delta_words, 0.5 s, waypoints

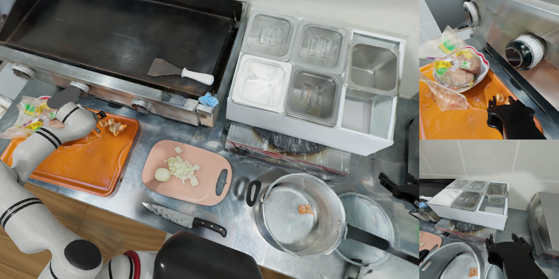R 487 591 119, 1 67 74, 100 0 -2, 62. L -448 823 399, -29 87 39, 79 -1 61, 42. Camera 901, 0 93 36, 100 0 0

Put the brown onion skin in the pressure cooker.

R right 0 open 1 L right 12 down 10 away 5 ccw 19 tipleft 1 open 1
